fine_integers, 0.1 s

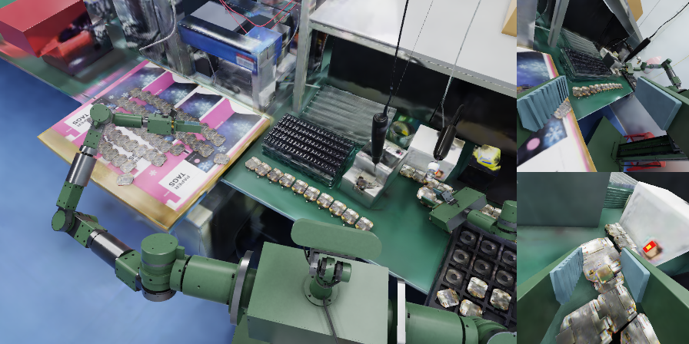R 522 -358 73, 69 47 -55, 67 -69 26, 43. L 494 458 248, 32 -91 -25, -69 -41 60, 80. Camera -264 66 1119, 58 14 -80, 23 -97 0
52245,-35797,7293,-23851,-11688,-14205,4335,49408,45800,24755,18398,-5391,8600,7989

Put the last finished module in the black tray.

49128,-37534,8630,-21470,-15436,-13658,2620,49317,45444,24587,18402,-5455,8512,8020
